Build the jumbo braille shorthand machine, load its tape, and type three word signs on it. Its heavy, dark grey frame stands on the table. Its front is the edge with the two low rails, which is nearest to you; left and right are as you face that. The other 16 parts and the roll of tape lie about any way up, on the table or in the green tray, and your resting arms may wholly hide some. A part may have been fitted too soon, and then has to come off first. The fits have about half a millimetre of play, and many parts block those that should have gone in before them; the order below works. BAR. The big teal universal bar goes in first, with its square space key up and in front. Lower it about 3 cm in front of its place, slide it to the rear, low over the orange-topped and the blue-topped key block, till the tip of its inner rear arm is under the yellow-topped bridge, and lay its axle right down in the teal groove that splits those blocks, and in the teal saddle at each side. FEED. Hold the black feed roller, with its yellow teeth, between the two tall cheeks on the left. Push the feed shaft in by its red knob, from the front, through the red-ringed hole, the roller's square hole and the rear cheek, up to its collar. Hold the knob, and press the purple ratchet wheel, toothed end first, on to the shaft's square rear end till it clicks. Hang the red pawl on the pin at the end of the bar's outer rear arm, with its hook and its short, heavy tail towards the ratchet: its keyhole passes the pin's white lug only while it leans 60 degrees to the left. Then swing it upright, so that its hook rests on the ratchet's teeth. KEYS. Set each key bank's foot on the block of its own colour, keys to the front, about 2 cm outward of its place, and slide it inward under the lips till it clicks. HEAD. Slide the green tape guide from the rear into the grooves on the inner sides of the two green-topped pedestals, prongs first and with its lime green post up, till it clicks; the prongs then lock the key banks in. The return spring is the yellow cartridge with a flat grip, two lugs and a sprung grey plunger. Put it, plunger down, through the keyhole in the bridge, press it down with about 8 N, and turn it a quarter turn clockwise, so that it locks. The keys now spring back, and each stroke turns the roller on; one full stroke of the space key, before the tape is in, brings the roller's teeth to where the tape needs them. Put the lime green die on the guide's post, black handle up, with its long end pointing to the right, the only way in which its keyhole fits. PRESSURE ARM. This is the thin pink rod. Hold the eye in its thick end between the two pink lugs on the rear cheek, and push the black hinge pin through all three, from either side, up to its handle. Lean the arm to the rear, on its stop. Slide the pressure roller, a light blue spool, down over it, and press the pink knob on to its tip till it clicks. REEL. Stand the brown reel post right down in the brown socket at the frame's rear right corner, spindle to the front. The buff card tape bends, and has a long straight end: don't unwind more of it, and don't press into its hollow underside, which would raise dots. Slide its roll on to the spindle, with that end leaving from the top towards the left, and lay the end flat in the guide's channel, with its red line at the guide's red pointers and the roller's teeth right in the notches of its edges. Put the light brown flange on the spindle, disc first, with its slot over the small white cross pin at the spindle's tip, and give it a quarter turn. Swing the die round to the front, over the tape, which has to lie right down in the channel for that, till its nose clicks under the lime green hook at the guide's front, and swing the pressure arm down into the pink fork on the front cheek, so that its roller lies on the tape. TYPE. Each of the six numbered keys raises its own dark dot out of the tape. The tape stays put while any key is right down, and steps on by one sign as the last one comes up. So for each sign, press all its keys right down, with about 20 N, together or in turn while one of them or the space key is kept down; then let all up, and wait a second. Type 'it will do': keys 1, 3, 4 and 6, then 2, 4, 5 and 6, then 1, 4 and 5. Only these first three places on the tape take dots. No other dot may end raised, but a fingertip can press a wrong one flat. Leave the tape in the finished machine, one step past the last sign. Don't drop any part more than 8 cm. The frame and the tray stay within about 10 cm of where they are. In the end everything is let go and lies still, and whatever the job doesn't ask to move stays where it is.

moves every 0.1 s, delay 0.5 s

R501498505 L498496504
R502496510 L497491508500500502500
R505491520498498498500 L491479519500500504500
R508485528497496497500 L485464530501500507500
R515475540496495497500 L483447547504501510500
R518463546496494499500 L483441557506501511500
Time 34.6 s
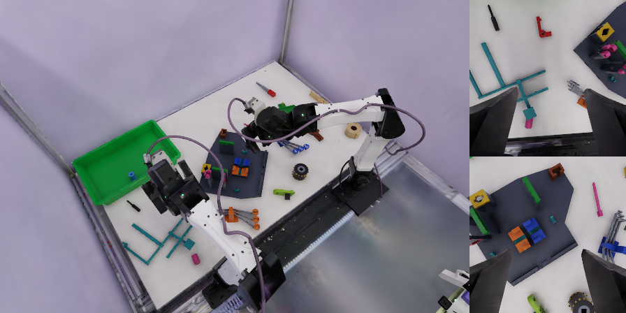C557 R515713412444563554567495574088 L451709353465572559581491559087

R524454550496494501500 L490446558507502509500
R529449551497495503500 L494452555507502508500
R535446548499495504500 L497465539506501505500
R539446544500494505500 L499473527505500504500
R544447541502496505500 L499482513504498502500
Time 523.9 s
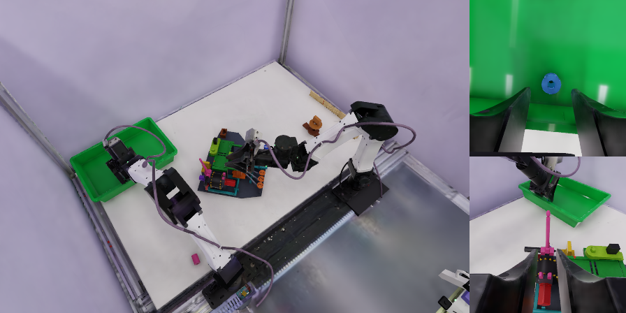C557 R491709384401499511511499599023 L392754397451572548571502570055

L499501503
L499501503
L499501503
L500500502
hold
hold
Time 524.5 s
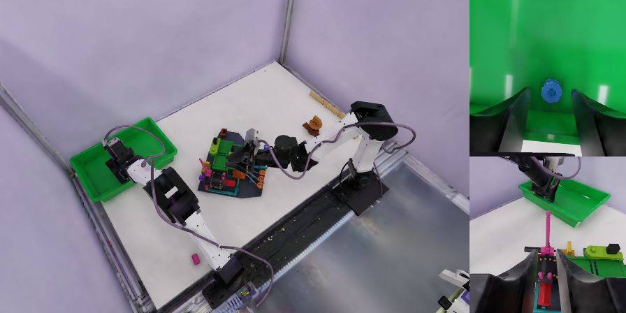C557 R491709384401499511511499599023 L390756398451572548571502570055

hold
hold
hold
L500500499500500500460
L500501499500500500460
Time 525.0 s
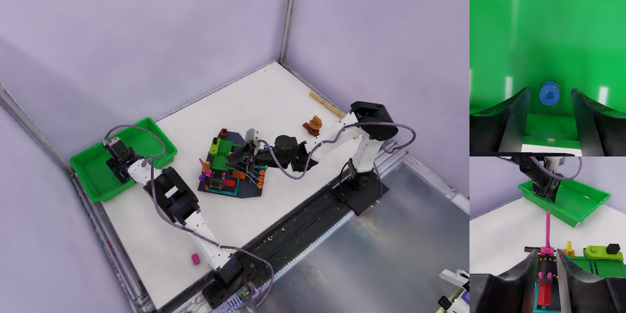C557 R491709384401499511511499599023 L390756400450571549572502570055

L500501499500500500460
L500501499500500500477
L500501499500500500477
L500501499500500500477
hold
hold
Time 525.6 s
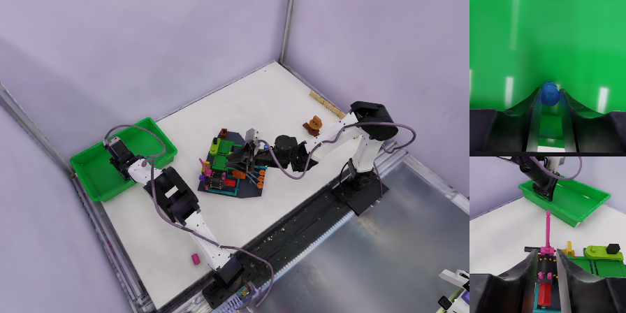C557 R491709384401499511511499599023 L390756400450571549571502570024

hold
hold
hold
hold
hold
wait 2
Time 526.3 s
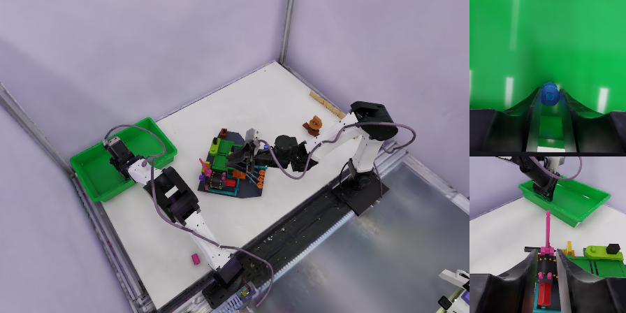C557 R491709384401499511511499599023 L390756400449571549571502570024

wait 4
R501496501 L502494500
R501492502501501500500 L501488500
R509488498511502496500 L502474500
R517481494520502493500 L502460499
R527470486525500494500 L506449500500501499490
R533459482526499496500 L508438503501502500490
R529465488522500497500 L517425507503504500490
R523478495518501496500 L526416510504505500490
R513493502512502496500 L545413511505509498490
R507501505508503496500 L561415510505511495490
R504499505505502498500 L575422506505513493490
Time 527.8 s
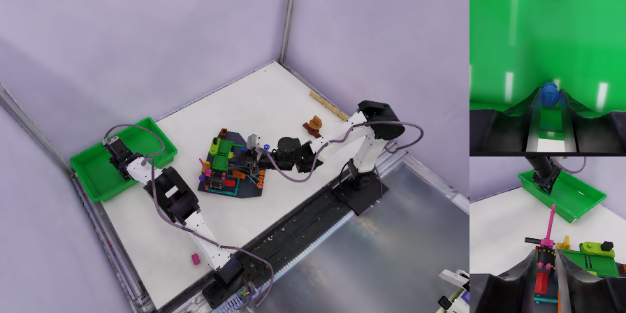C557 R495707380401504510509484598023 L391754399452574547571502570024

R504496503503501499500 L582428503505514492490
R503494502 L585435496504514491490
R503494502 L588442490503515490490
R502492502 L589453481502515489490
R502492501 L589460476500515489490
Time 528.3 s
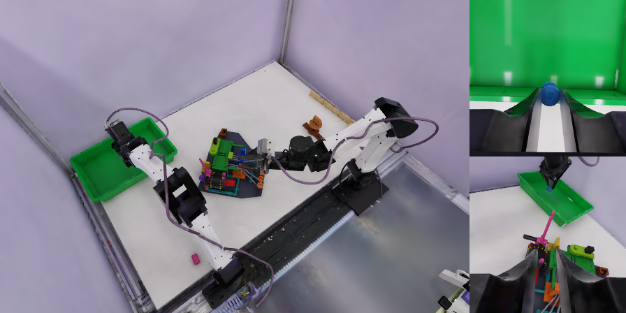C557 R502700376401505509507468594023 L402734402458575550576500565024

R501494501 L582467473500514490490
R500496500 L574468473501512492490
L563474474501511493490
L553478475500509493490
L543483479500508494490
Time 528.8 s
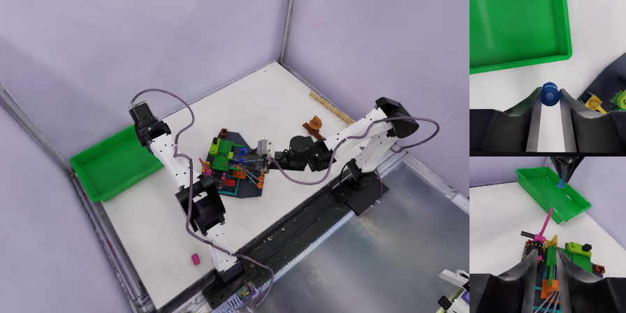C557 R502700377401506510507466594023 L432713402474576560586491550024

L536488481500506494490
L527497485500504495490
L519501489500503496490
L513502493501502497490
L510501497502502498490
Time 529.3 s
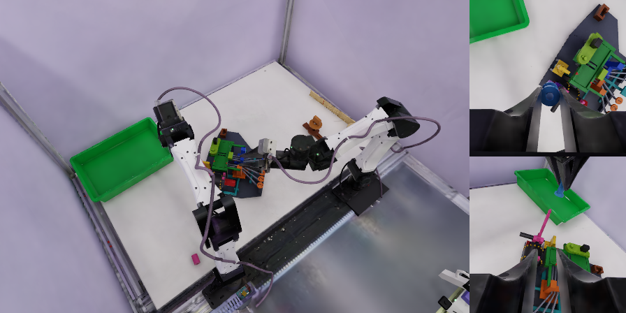C557 R503699377401505510508466594023 L456704395487577562592485537024

L509499500504502499490
L508495502505502500490
L507492502505501500490
L506492502504501499490
L505492501503501499490
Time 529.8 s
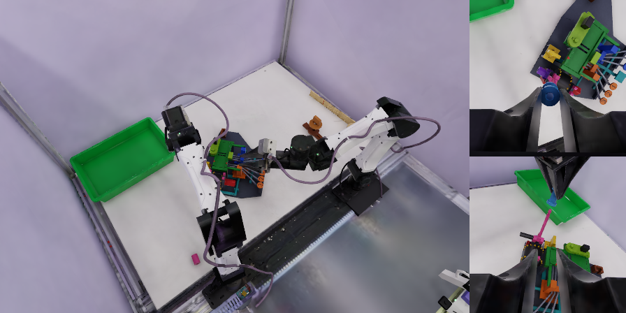C557 R503699377401505510508466594023 L463708390492580559592483535024

L505492500503501499490
L505492500503501499490
L505492500503501499490
L505492500
L504493501
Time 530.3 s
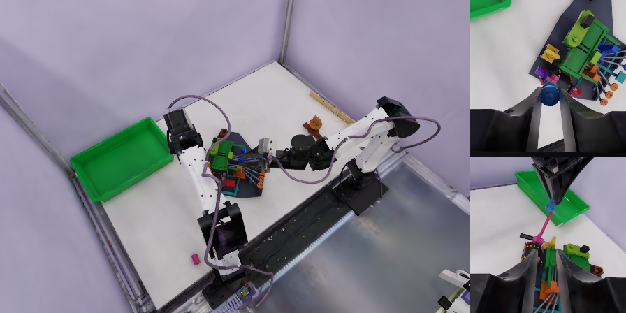C557 R503699377401505510508466594023 L464709390492579561592482535024

L503494501
L501496501
L500498501
hold
hold
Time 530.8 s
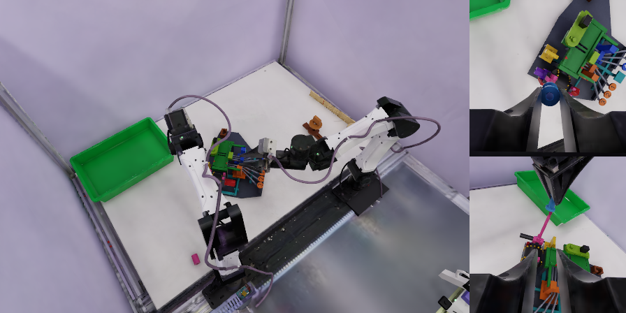C557 R503699377401505510508466594023 L464709390493579561592482535024

L499499501
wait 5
L499500501499500500490
L499501501
L499502502498500500490
L499502502
L499502503497501500490
L499504504496501499490
L499506503495501499490
L499509501495501499490
L500511499494501499490
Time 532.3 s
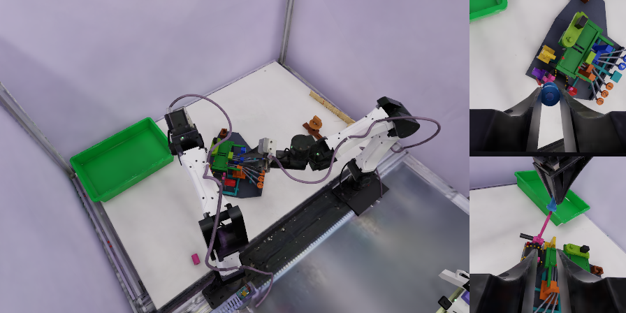C557 R503699377401505510508466594023 L465707390494577563592480533024

L500510498495501499490
L500510498495501499490
L500509499496500499490
L500506499497500500490
hold
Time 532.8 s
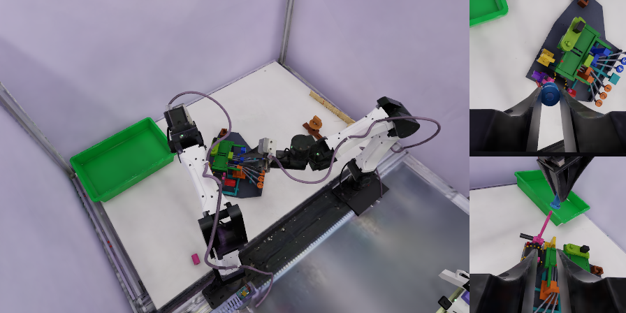C557 R503699377401505510508466594023 L465706392493577564592481533024

hold
L498498500
L498499500
hold
hold
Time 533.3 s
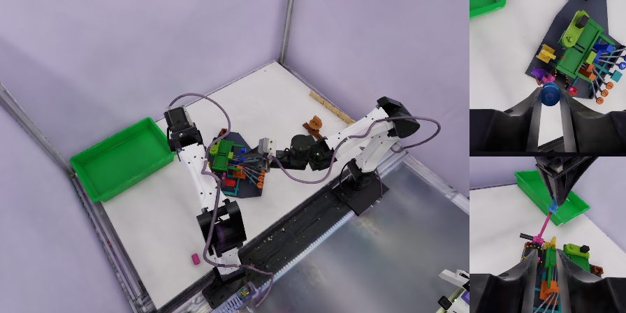C557 R503699377401505510508466594023 L465708391495580560592480534024

hold
hold
hold
hold
L501499500
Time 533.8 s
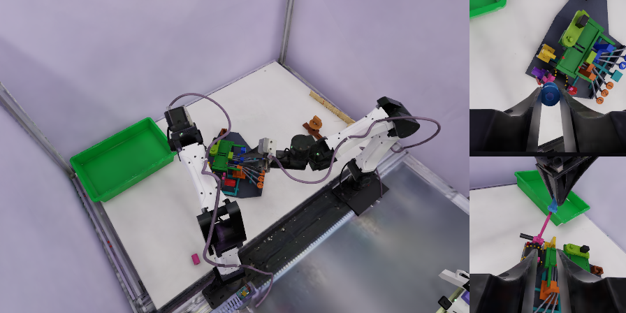C557 R503699377401505510508466594023 L465708391495580560592481534024

L503499500501500499490
L503500500500500498490
L503501500
L502502500
L503503500
L503504500
L503504500499501498490
L503504500
L503505500
L503505500
L503505501
L503505501
L502505500
L501505500
L501504499
L501503498
L501502497
L501502498
L502502498
L501503499499500499490
